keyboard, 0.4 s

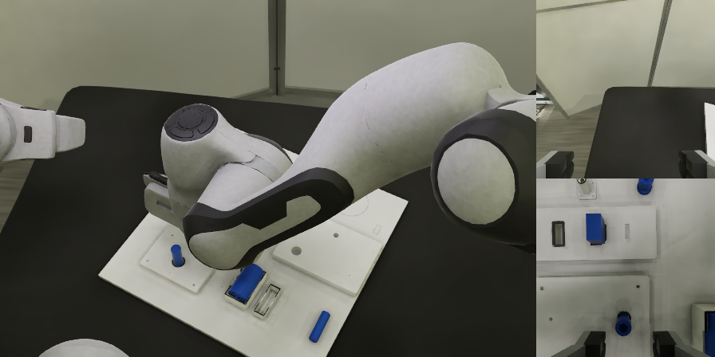R -98 903 568, 0 100 -1, 87 0 -50, 33. L -359 746 678, 7 71 70, 100 0 -9, 76. Camera 955, 0 79 61, 100 0 0

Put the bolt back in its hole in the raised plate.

R> f11 L> z2
